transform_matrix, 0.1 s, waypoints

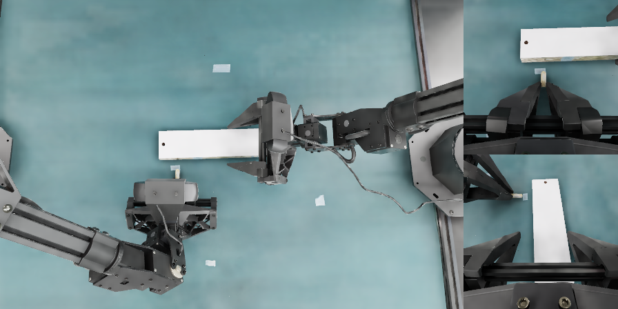R 30 -30 43, 2 84 -54, 100 -2 0, 66. L -37 73 18, 76 -1 -65, -1 -100 1, 6. Camera -147 12 769, 21 -5 -98, -1 -100 5
right matrix: 0.006 1.000 0.017 0.030 0.537 -0.017 0.843 -0.030 0.843 0.005 -0.537 0.043; gripper: 0.066
left matrix: 0.654 -0.009 0.757 -0.037 -0.002 -1.000 -0.011 0.073 0.757 0.005 -0.654 0.018; gripper: 0.006

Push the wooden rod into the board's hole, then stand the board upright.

right matrix: -0.010 1.000 0.010 0.026 0.519 -0.004 0.855 -0.030 0.855 0.014 -0.519 0.047
left matrix: 0.654 -0.008 0.756 -0.036 -0.001 -1.000 -0.010 0.074 0.756 0.006 -0.654 0.018; gripper: 0.000
